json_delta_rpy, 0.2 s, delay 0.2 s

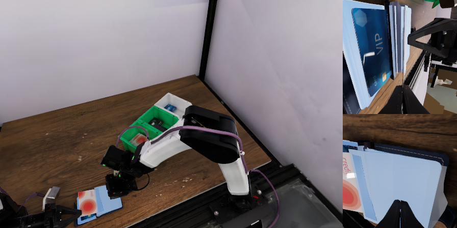R 199 95 20, 0 57 -82, 1 -82 -57, 0. L 174 208 45, 0 -92 -40, -2 -40 92, 0. Camera -117 0 707, 64 -27 -72, -39 -92 0

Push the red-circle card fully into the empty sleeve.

{"left": {"position": {"x": 0.1, "y": -4.9, "z": -2.1}}}
